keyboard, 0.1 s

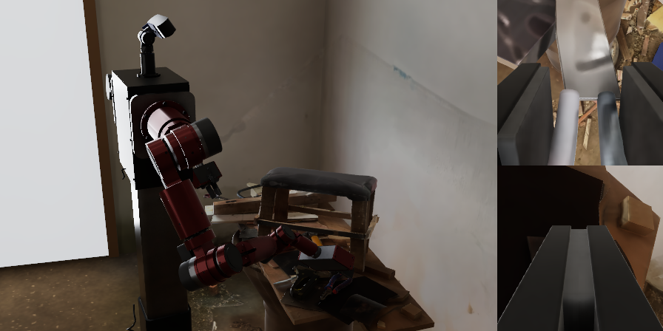R 307 872 1431, 73 62 28, 61 -42 -67, 0. L -151 965 2259, 49 77 -40, -63 0 -77, 25. Camera 997, 0 34 94, 100 0 0

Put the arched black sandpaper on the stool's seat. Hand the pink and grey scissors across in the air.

R> a4 s2 q2 z36 L> a3 r5 x12
